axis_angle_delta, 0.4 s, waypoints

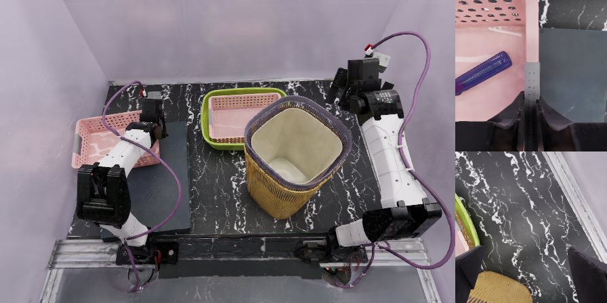R 363 -332 315, 72 -37 -59, -45 -89 0, 92. L 410 301 115, 68 22 -70, 19 -97 -13, 11. Camera -181 25 951, 51 1 -86, -1 -100 -2

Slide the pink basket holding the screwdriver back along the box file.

right position: 0.0 0.0 0.0
left position: 0.8 -4.4 -0.4; rotation: 0.13 0.23 0.96 6.0; gripper: 0.0
